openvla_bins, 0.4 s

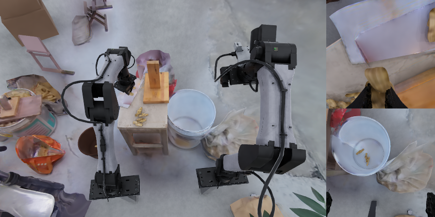R 265 -106 673, -2 8 100, 100 -9 2, 94. L -180 -86 937, 2 52 86, 54 -73 43, 15. Camera 834, -2 -53 -85

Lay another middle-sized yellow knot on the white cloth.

128 128 128 128 128 128 255 122 125 176 144 128 127 37
